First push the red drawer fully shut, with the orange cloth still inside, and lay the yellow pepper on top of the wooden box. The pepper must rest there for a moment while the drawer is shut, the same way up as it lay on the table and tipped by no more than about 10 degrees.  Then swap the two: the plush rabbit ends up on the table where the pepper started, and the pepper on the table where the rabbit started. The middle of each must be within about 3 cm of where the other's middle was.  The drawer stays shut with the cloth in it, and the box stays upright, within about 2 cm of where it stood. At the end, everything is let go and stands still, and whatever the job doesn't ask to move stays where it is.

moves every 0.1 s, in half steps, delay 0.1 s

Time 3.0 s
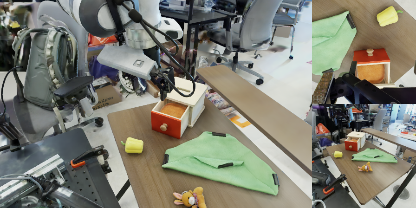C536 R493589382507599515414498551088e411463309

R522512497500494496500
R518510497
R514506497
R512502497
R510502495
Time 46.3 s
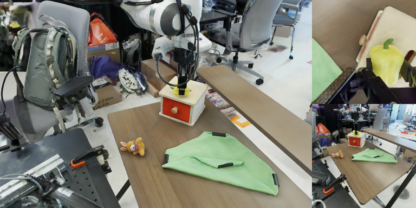C536 R521611425500600499508501600043e439499351

R496500500502500500460
R496500498500500502460
R496500498500498502460
R496500498
R496500496
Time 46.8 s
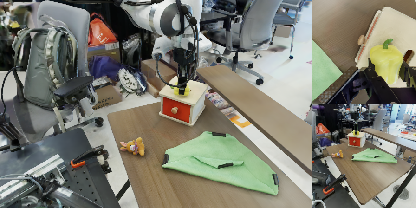C536 R521611426500600500508500600040e439499351

R496500496
R496500496
R498484496
R498468496
R499448488
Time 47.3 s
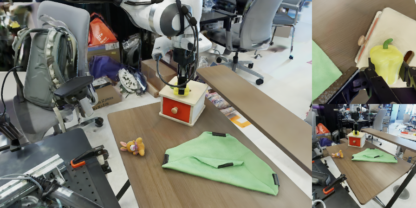C536 R520611426500600500508500600040e438499351

R499428482
R497430474
R498438470
R499458474
R499474478
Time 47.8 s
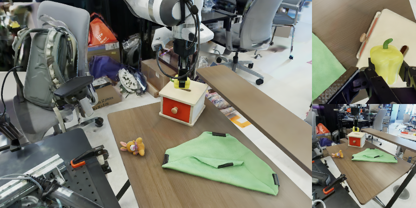C536 R520602424500600501508499600040e437494348

R501486484
R503490488
R505488490
R506486492
R506486492
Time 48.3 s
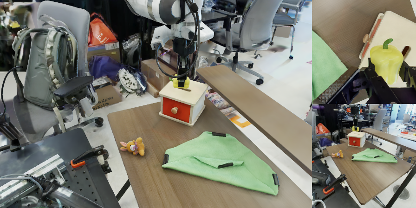C536 R519601423499600501508499600040e436493347

R506490494
R506494498
R504498500
R504500502
R504502502
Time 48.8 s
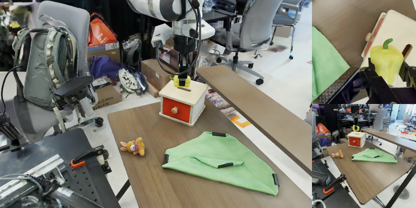C536 R520600422499600500507500600040e436492347

R502502504
R502504504
R502504502
R502504502
R502504502
R502504502
R502504502
R502504502
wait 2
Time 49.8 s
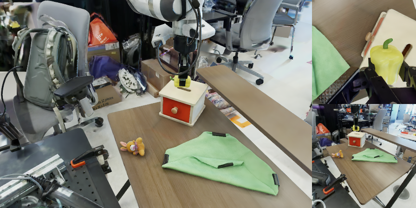C536 R520600422500600499507501600040e436492347

hold
hold
R499498474
R501498448
R498500420500502498490
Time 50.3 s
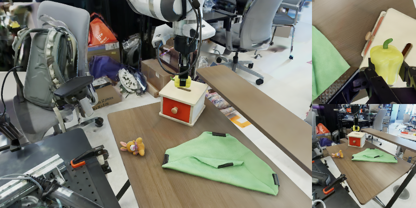C536 R521600421500600499508501600040e436492347

R493498402
R489494393
R484496391506496498490
R482498389508496498490
R480502389508496498490
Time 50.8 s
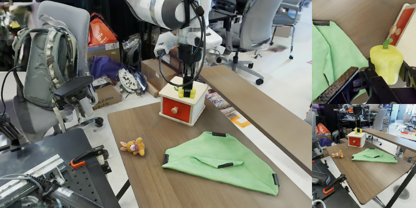C536 R523602405500600497511503599040e435487342

R478498417506494498490
R478502421506494498490
R480506419506494498490
R483514409506494498490
R486508425506494498490
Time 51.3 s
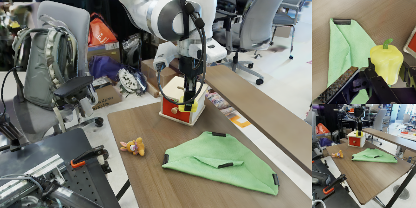C536 R522604390499600497512503599040e434481335

R486512423506494496490
R486514423508494496490
R484518413508494496490
R486512431508494496490
R486512427508494498490
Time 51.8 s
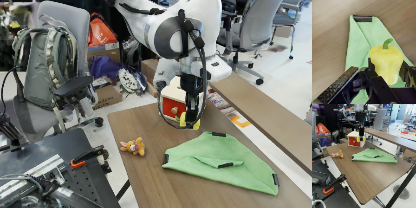C536 R522609375499600497512503599040e434479331

R486512425508494498490
R486516417508494496490
R485510435508496496490
R485512433508496496490
R484512431508496496490
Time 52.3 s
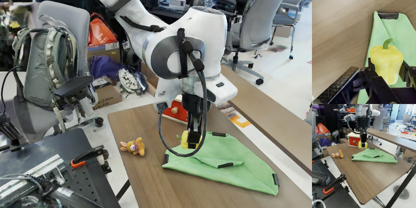C536 R522614361499600496511504599040e436478327

R486518421510496497490
R487510437510496497490
R487510433508496496490
R488512431508496496490
R488516421508496496490
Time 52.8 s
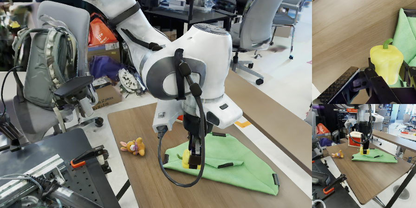C536 R522619348499600496510504599040e437477324

R489510439508496496490
R491522439508498496490
R491534443508498494490
R492536454508496494490
R494554468506496494490
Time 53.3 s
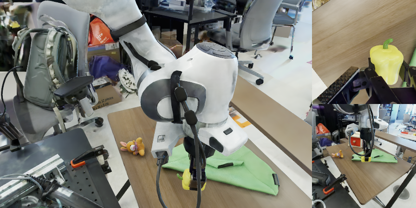C536 R521624335498600497511503599040e440478321

R495570486506496494490
R496566500506496494490
R498560504506496496490
R502546504504498496490
R508534502506498494490
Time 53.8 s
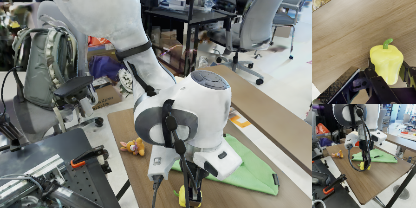C536 R519635332498600498510503599040e445482322

R512520503506498494490
R510510503506498494490
R510502503506498494490
R508500502504498494490
R506500502504496494536
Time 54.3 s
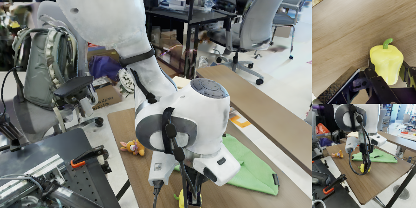C536 R520639332498600498511502599040e448485323

R506500502504496494536
R502500502504498496536
R498500500502498498529
R496498498502500500520
R494498498500500500512
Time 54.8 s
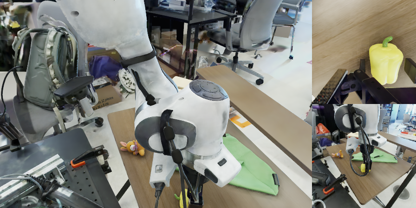C536 R521639332500600500509500600069e448485322

R494498500
R496496500
R496496502
R498496502
R498496502
R498496502
R498496502
R498496502
R498476500
R498456500
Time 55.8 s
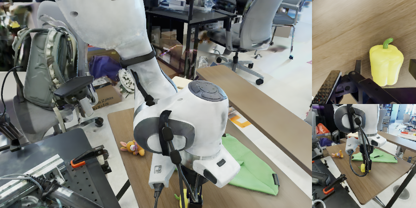C536 R521639332500600500509500600076e448485322

R498422498
R494396494
R490384493
R486382493
R484402491
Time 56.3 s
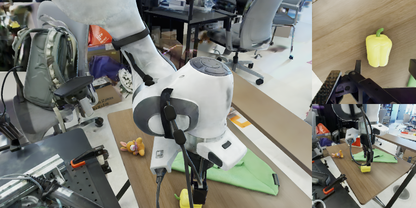C536 R523625333503600501508499600076e441478319

R483426489498502506500
R485458489498502506500
R487480487496502506500
R491494488496502504500
R495500488494502504500
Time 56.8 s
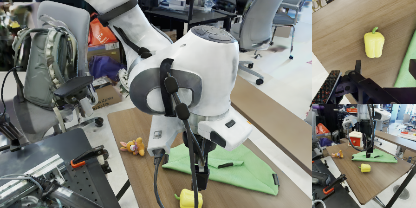C536 R521614333502600502508498600076e433472315

R497498490496504504500
R499498490496504504500
R500498492
R502496496
R504496500
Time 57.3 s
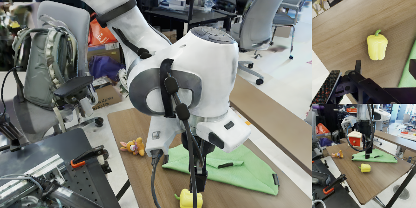C536 R520614332501600501509499600076e433472315

R504496502
R504498502
hold
hold
hold
